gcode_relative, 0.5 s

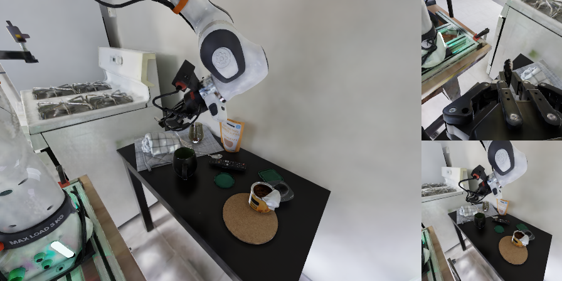R 349 10 276, -48 66 -58, 74 66 15, 13. Camera 107 -432 510, 62 58 -53, 70 -71 3

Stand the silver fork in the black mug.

G91 G1 X7.9 Y41.2 Z-5.2 A3.5 B5.2 C-3.0 S0.0
